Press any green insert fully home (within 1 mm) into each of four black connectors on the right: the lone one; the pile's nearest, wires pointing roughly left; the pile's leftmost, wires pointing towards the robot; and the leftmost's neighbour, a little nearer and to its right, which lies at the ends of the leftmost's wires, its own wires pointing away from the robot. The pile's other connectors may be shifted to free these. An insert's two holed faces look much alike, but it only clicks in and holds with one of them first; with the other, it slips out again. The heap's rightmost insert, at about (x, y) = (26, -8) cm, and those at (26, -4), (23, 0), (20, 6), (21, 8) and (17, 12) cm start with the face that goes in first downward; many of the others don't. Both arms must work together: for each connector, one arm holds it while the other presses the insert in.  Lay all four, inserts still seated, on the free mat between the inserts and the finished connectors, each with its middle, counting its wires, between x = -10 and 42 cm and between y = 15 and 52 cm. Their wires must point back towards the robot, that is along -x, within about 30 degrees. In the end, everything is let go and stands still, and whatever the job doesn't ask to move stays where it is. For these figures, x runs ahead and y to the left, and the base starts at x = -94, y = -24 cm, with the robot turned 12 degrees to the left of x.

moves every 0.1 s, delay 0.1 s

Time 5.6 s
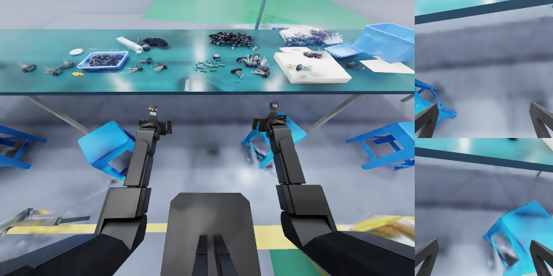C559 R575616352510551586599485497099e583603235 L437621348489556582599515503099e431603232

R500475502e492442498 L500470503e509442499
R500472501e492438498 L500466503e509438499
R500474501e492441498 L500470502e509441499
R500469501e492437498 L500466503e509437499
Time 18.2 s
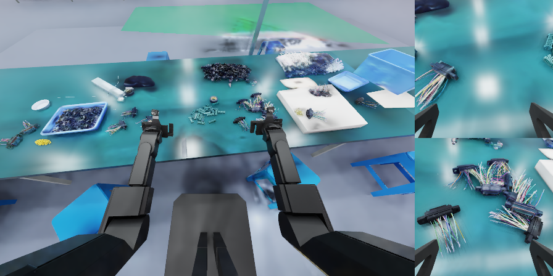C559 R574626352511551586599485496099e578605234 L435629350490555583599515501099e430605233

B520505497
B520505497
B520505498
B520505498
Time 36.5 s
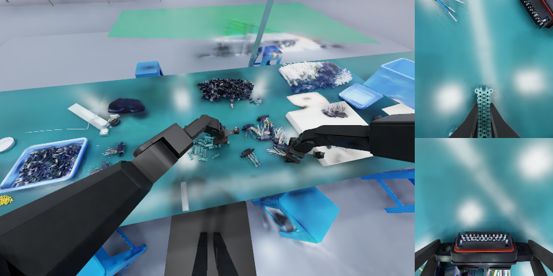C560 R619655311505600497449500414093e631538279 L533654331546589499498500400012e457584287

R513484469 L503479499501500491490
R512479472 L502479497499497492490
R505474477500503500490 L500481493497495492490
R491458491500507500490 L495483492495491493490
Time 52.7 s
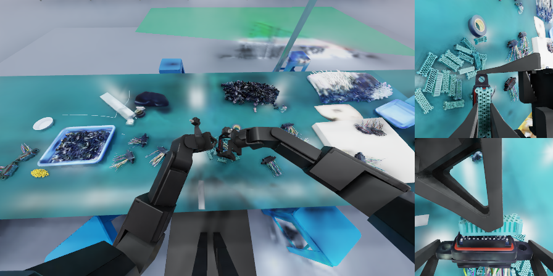C560 R515621314425565511514499599093e613575267 L512614317568562539570429489012e445606232

L500502497
L500502497
L500501497
L501500498
L500500498
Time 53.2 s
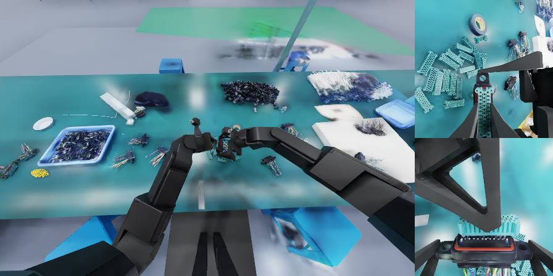C560 R515621314425565511514499599093e613575267 L512614317568562539570429489012e444606232

hold
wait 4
L500498499
L500499497
L501499497
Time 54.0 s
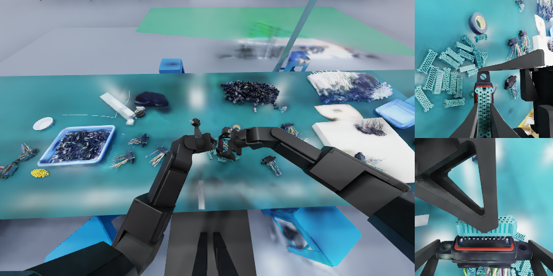C560 R515621314425565511514499599093e613575267 L512615316568562538570429490012e444606232

L501499498
L501497501
L501498501
L502498500
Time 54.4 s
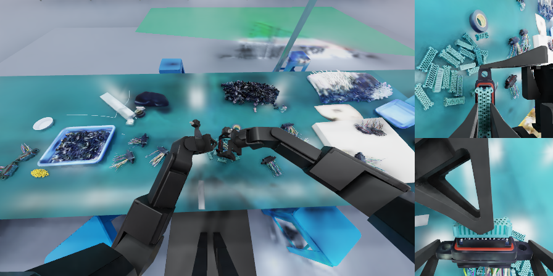C560 R515621314425565511514499599093e613575267 L512615315568562538570429490012e444606231

L503499500
L503500500
L503501500
L504502499499500498490
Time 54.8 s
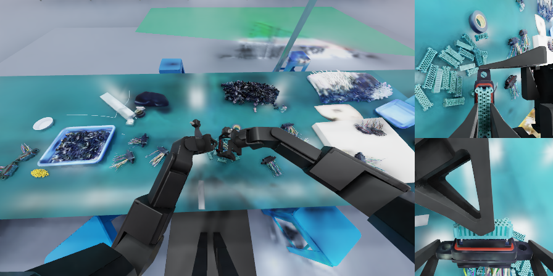C560 R515621314425565511514499599093e613575267 L512615315568562538570429490012e444606231

L505502499499500496490e498499500
L504503500499499499490e498499501
L503503499500500503490
L504501500501501505490
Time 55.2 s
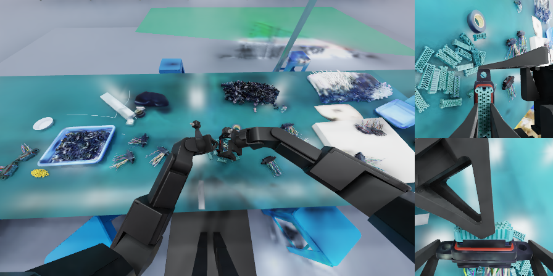C560 R515621314425566510513500599093e613575266 L513616315570560539568427491012e443606231

L502499501501501506490
R499497501 L502497502500500502490
R499496502 L501496502500500498490
R499496503 L501496502
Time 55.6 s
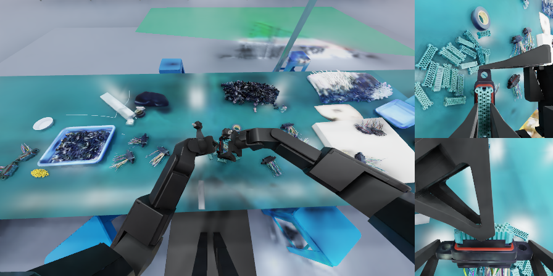C560 R515622313425566510513501599093e613576266 L513617314567564538571430491012e444606231

R499496502 L501496503
R500497502 L501497503
R499497502 L501497503
R499497502 L501497503
R500498501 L501498502
R500498501 L501499501
R499498501
R500498501
R500498501
R500498501
R499498501
R499498501
R499498501
hold
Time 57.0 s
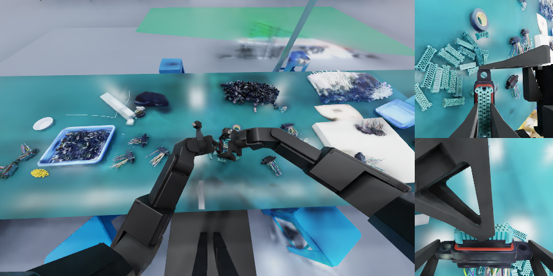C560 R515622314425566510514500599093e613575266 L513617315568563539570430490012e443606231

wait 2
L500500500500500500514
L500500500500500500513
L500500500499500500511
hold
R500501497 L499497501
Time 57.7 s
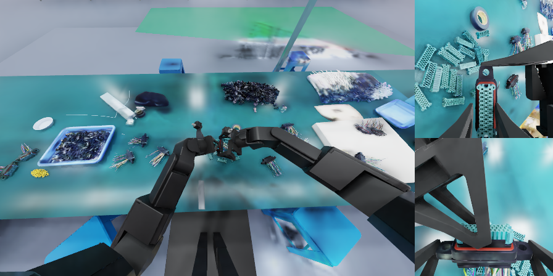C560 R515621314425565511514499599093e613575267 L513618315568563538570429491023e444606231

R501501497 L499496501
R501501498 L499497501
R501501498 L495492501
R501501498 L492488501
R501501498 L491485502
R501502498 L489484503
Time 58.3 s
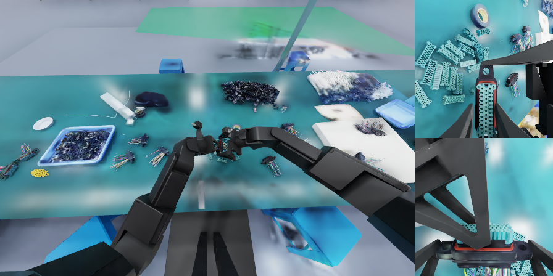C560 R515621314425565511513499599093e613575267 L513617314568564536570429492023e444606232

R502502499 L490485504504499499500
R502502499 L492487505504499500500
R502502499 L495490503503500500500
R502502499 L498489502503500500500
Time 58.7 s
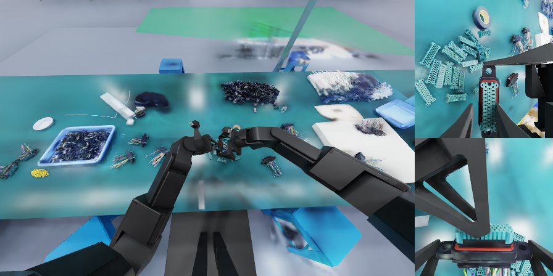C560 R515620314425565511513499599093e613575267 L511616314568564536570429493023e443605232

L497489503503500500500
L498488503504500499500
L498491502
L499494501
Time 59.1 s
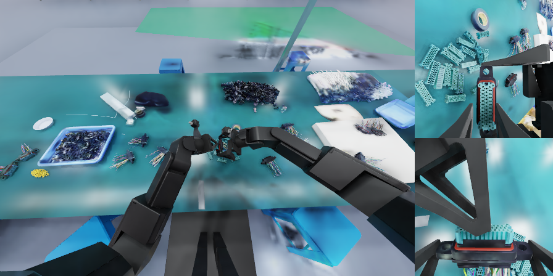C560 R515620314425565511513499599093e613575267 L511615315568563537570429492023e442605232

L499497500
L499498500
hold
hold
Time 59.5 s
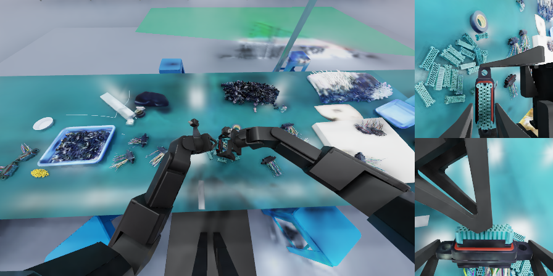C560 R515620314425565511513499599093e613575267 L510614315568562538570429491023e442605232

hold
hold
L500499500499500500484
L500499500499500500484
L501499500500500500493
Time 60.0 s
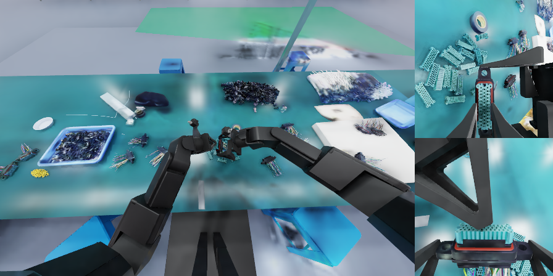C560 R515620314425565511513499599093e613575267 L510614315568562538570429491009e442605232

hold
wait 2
L503499501
L505498502
L506501502
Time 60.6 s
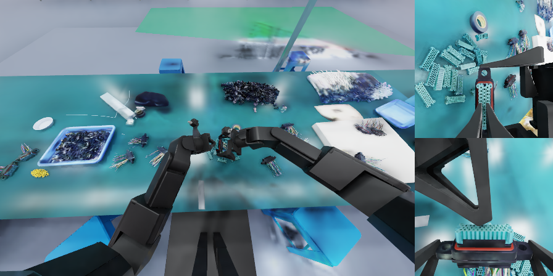C560 R515620314425565511513499599093e613575267 L510614315568562538570429491004e442605232

L507502502
L507503500
L506503500
L504504500
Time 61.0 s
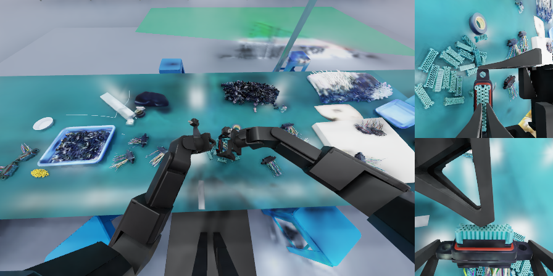C560 R515620314425565511513499599093e613575267 L511613315568562539570429491004e442605232

L504504500
L504504500
L504504500
L503503500
L502501500
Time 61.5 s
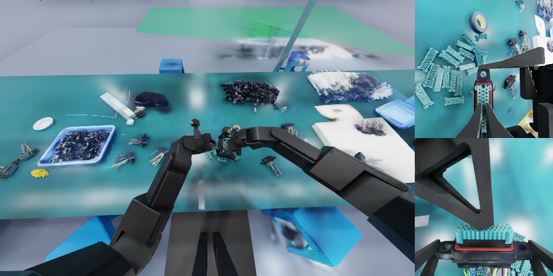C560 R515620314425565511513499599093e613575267 L511614315568562538570429491004e443605232

hold
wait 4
L502501500
L505503499
L506505499
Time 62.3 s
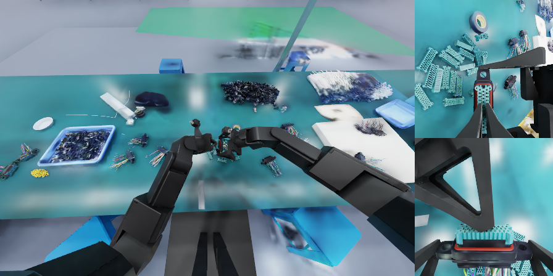C560 R515621314425565511514499599093e613575267 L512615316568562538570429491004e443605232

R499498500 L508506498
R498497499 L508507497
R498496499 L509508496
R499497499 L507507496
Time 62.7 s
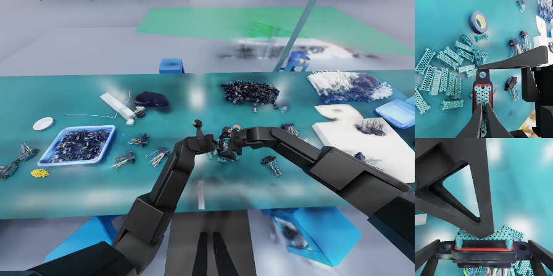C560 R516621315426566511515500599093e613575267 L514616316568562539570429490004e444606232

R497496499 L507508495
R496496498 L506507494
R496495498 L505506494e498499500
R495495498 L505505495e498499501
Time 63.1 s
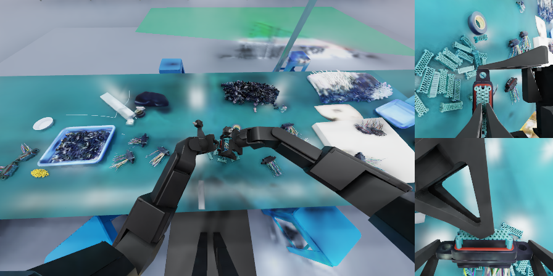C560 R517622315426567512515499599093e613575266 L515617316568562540570429490004e445606232

R495495498 L504506494498502500500
R494495498 L503505494498502500500
R494495498 L503505494497502500500
R494495498 L503505494497502500500
R494495498 L503505494
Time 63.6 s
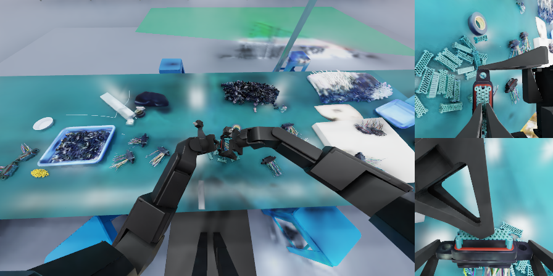C560 R517622315426567512515499599093e614575266 L515617316567562540570430490004e445606233

R494495498 L503505494
R494495498 L503505494
R494495498 L503505494
R494495498 L503505494
R494495498 L503505494
R494495498 L503505494
R494495498 L494497495
R494495498 L485488497
R494494500 L464473502500504503500
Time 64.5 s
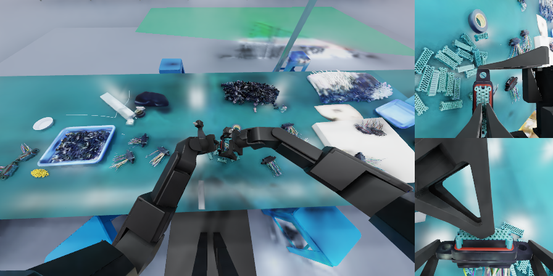C560 R517622314426566511515500599093e613575266 L515617316568563538570429491004e443605234

R497497501 L445463508502505506500
R498502500498504493490 L434476518507511515506
R499505498496507487490 L437494519508518522506
R484500488494510483490 L440511515504521525508
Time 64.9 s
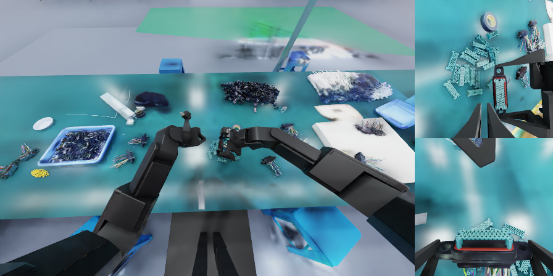C560 R515621315430570513518500598093e611577267 L496610319563572530578441479007e427600242

R475500481492513478490 L441520514501520526506e435455537
R466499472491514479490 L441521514500519526508e441450536
R467501472491515478490 L438519515502521528505
R470506475490520483490 L440518514501519526507
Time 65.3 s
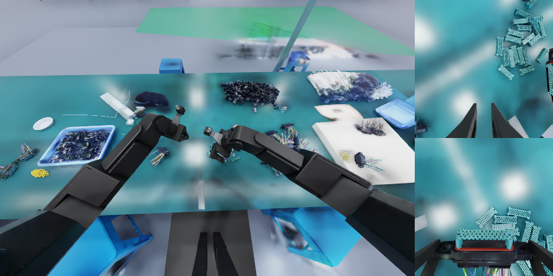C560 R510622312457589517538500592093e601583269 L478615324544588518583468454015e406586255

R472510478492525488490 L442519513501518526505
R477517477493529494490e456521487 L453515511500513520505e476462521
R478521477494531497490e464513493 L463509508500508514500e480466517
R484523481495531496490 L479503502499505507500
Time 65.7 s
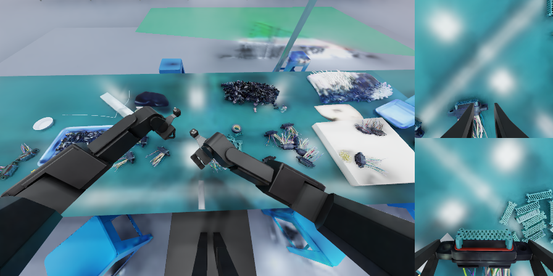C560 R498624304481596519575502566093e578594268 L457622330516598513572497431022e396572265

R482522481494530496490 L491501499
R482521483496529495490e460480541 L497500498
R484515495500527493490e455482533 L498498499e494487505
R484524495500522496490 L498498499e493485507
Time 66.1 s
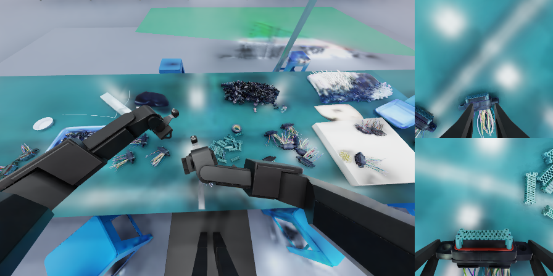C560 R491631297491598518597504524093e565591277 L454623330513598512570499429022e393567267

R486534493501513496490 L493497499
R495541494500509497490 L497497499
R498543496499505497490 L502498499
R502531498499503498490 L502498499e496488506
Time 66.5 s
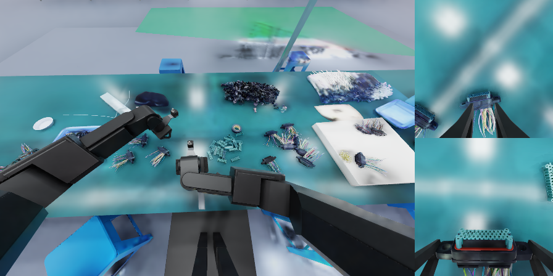C560 R484640296495597524600503509093e553594272 L452623330512599512570500429022e392565268

R504520498498503498490 L502499498e495486507
R505513499498502498490 L498497500
R504513498498502498490 L502496500
R504510497498501498514 L504498500
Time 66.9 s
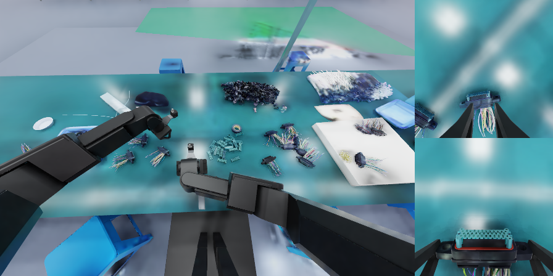C560 R483648296496597525600502507093e552598266 L452624330512599511571500429022e391562270

R505508496498501498508 L503498500
R504506496498501498508
R504506496
R504506496
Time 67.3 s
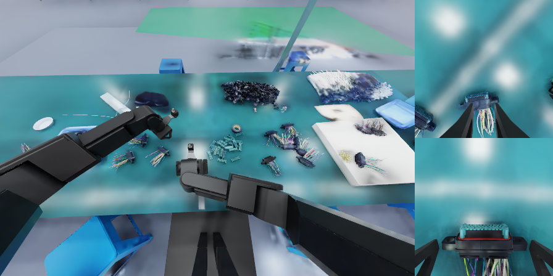C560 R483649297497597525600502507099e551598265 L453623330513599512570499429022e391562270

R504505496
R504504497
R503502499
R502501500
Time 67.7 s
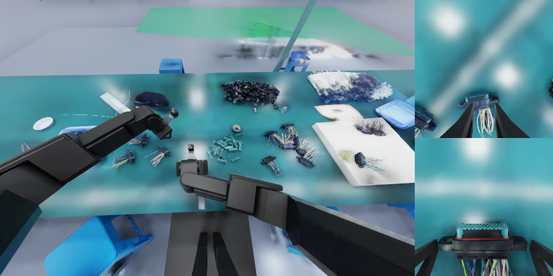C560 R484650296498597524600501507099e551598265 L453623330513599512570499429022e391562270

hold
hold
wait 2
R496488500501500500500
R492477499503500501500
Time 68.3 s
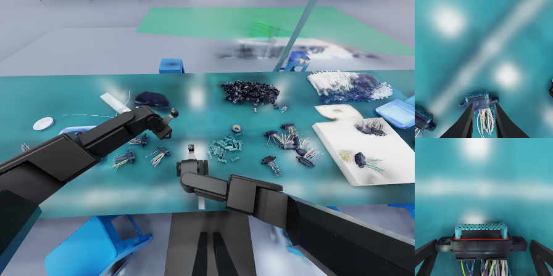C560 R484650295499597522600500506100e551598266 L453623330513599512570499429022e391562270

R496463505511498501500
R501454509515497502500
R532465512515495502500e540496508 L507500498501495500500e502497504
R565482514514494500500e572504488 L514502496501491500500e506502505
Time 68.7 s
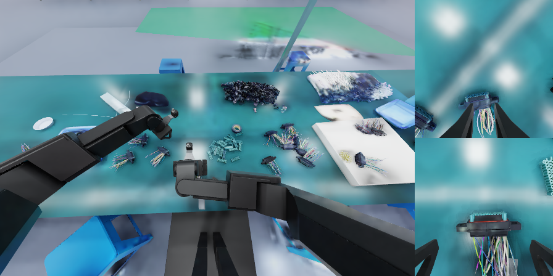C560 R483637296496594534600501507100e554595270 L453623330512598512572500431022e392562270

R590495509510499499500 L531505489500485500500
R586491507510498500500 L543508487501478499500
R575481509511496502500 L564513478500478495500
R575480509511497502500e580482461 L564515474500477495500
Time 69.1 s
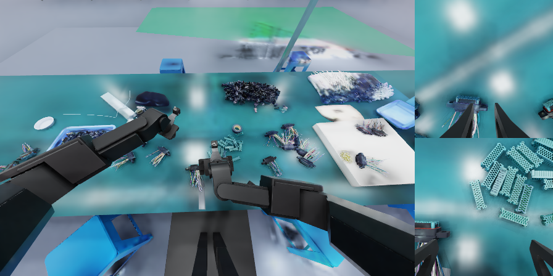C560 R511637293495588548599499513100e581597257 L458627323505598519590504457022e395571265

R580487507504496500500e580473462 L559514477500476496500e550533510
R582491506498497498500 L557515477499475496500e554527514
R584488514496496495500 L555515480500476498500
R582488516493495495500 L556516483500475498500
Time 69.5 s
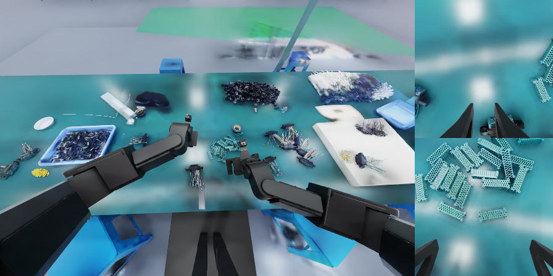C560 R536636294491587549598499519100e607589245 L475631316501597522599501490022e412583268

R583489518492494493500 L552523481498474499500e568520508
R585489521492494492500 L550528478497473500500e569517504
R579497521493495492500e534450492 L538529484498479502500
R575505518494497492500e523462492 L530532486497485501500
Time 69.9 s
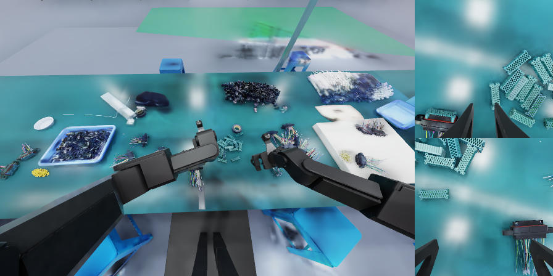C560 R568635297491595531595499532100e630566241 L498635311495596526595496532022e439592271

R547521511496500495500 L511537486496490501500
R527533507499502495500 L501538489495495501500
R509528502 L497529491496496501500
R497519499 L497520491496497501500e511511475
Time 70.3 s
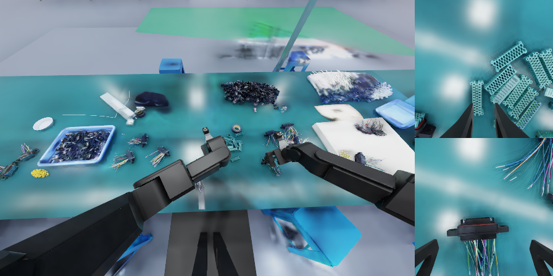C560 R588639308497596527595494531100e636557246 L506643317493596526592496540022e454597269

R497508498 L504511491496499500500e511507483
R500503499 L503508490496498499500
R498502498 L501507492
R497501498 L500507493
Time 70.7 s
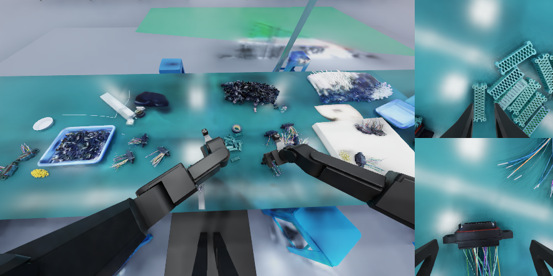C560 R587642308497596527595495531100e635559246 L506645317493597525591496541022e456599264

R497501498 L500507492
R497501498 L501507491
R497501499 L501506493
R498500500 L501502497
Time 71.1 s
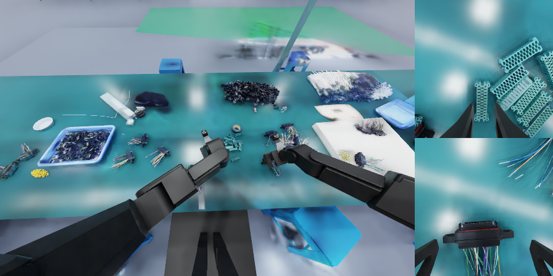C560 R587643308497596527595494532100e635559246 L506646315492597523591497541022e456599263

hold
hold
hold
R499503499499498502500 L500501499
R498508498498496504500 L499503498499500501500
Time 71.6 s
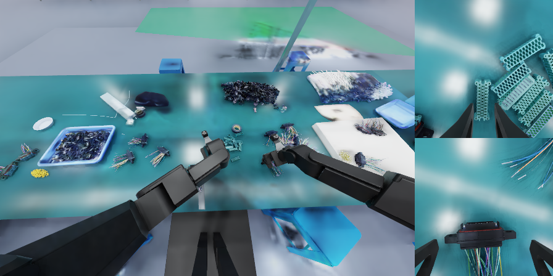C560 R586643308496596527594495533100e635559246 L506647315492597523591497541022e456600263

R501508498498498503500 L499505497
R503506500499499502500 L499505498498501501500
R501502500 L500502498
Le503501496
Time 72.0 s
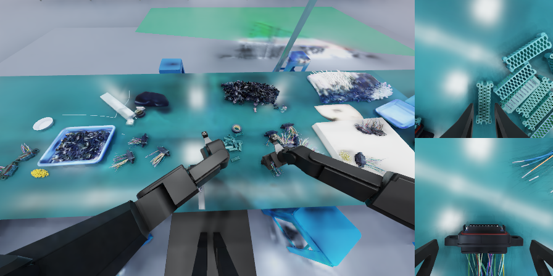C560 R586646307491596526593498538100e635559246 L505648315491597522591499541022e456600262

Le503501496
hold
hold
hold
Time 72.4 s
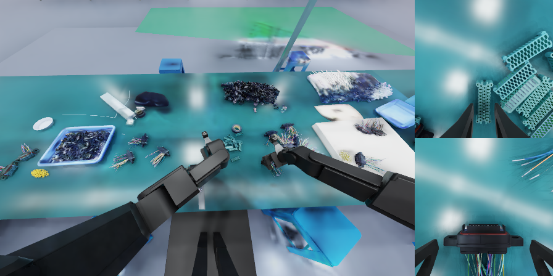C560 R586646307491596525593499537100e635559246 L506649314492597521591499541022e457600261

hold
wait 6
R501500500 L499500500
R501500500499500501500 L499501500
R501501500 L499501500500501501500
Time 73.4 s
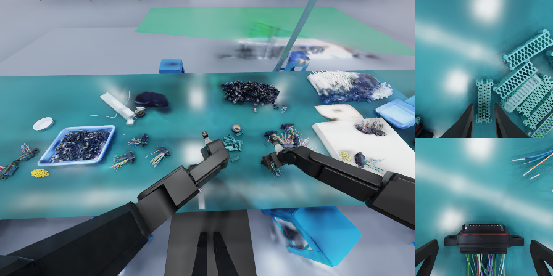C560 R586647307490596525593500537100e635559246 L506649314492597521591499540022e457600261

R501501500 L500501500
R500502500500499501500 L500501501
R499502500 L500501500499501500500
R501503500 L501501499
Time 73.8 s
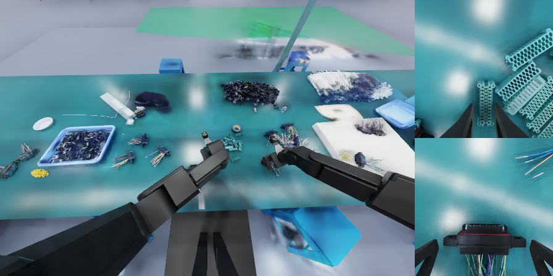C560 R586647307489596524593501538100e635559246 L505650314491597521592500540022e457600261

R499504500 L501501500e504501494
R498505500 L501501501e504502493
R497507500 L502502498
R496507500500500500500 L503501499500500499500
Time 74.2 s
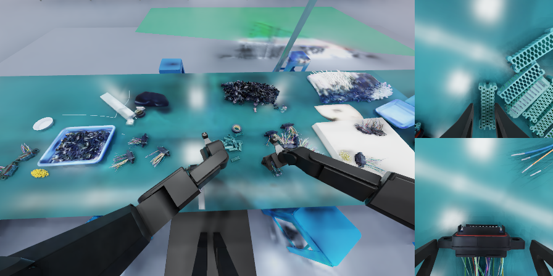C560 R587649307490596524593501538100e634560246 L505651314490598520592501539022e458601259

R495507499 L502501501
R494504500 L503500500
R496502500 L504499499
R497501500 L504498499
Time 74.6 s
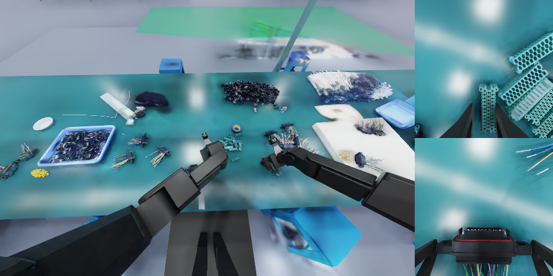C560 R587651307489597524593501537100e634561247 L505652314490597521592501539022e458601259

R496500500 L504498499
R496500500 L503498500
R496500500 L503498500
R496500500 L502499500
R497500500
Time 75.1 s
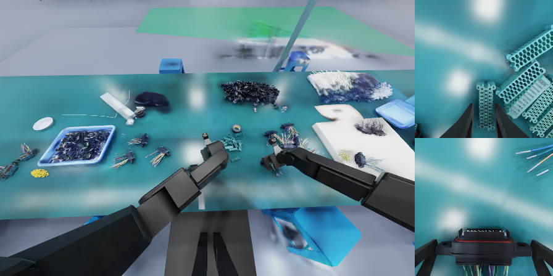C560 R586651307489596524593501537100e634561247 L505652314491598520592501539022e458601259

hold
hold
hold
R500499500500500500460 L499499500501501500478
R500499500500500500460 L499499500500500500478
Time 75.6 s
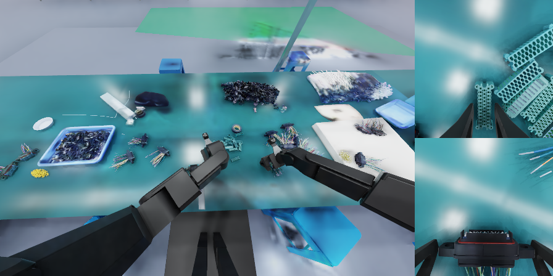C560 R586651307489596524593501538096e633561247 L506652314491598520592500539017e458601259

R500499500500500500460 L499499499500500500489
R500499500500500500460 L499499500500500500489
R500499500500500500460 L499499500500500500489
R500489500 L499492500501500501490
